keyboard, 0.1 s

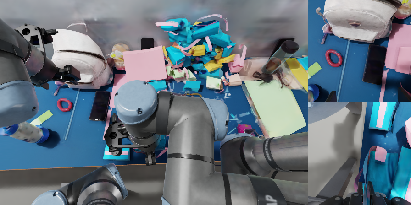R 2 553 99, 9 99 -9, -13 10 99, 10. L -291 460 290, -5 97 25, 98 0 19, 88. Camera 743, 2 90 44, 100 -3 0

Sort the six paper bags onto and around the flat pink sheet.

R> d2 f25 x1
